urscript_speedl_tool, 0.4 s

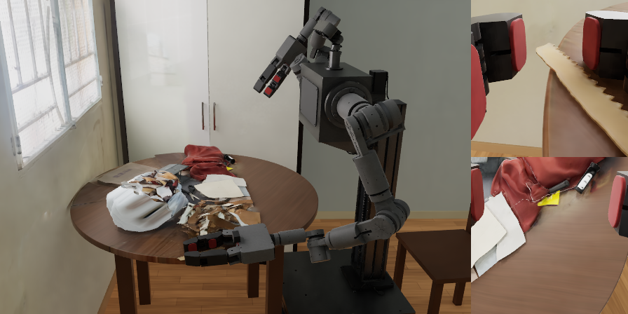R 136 498 2305, -58 81 -6, 43 37 82, 106. L -162 861 1413, -99 8 -14, -14 4 99, 57. Camera 880, 0 34 94, 100 0 0

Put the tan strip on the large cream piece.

speedl(in_tool([0.000, 0.000, 0.000, 0.00, 0.00, 0.00]), a=5) # right
rq_move(0) # right
speedl(in_tool([0.003, -0.002, 0.002, 0.01, 0.02, 0.00]), a=5) # left
rq_move(255) # left
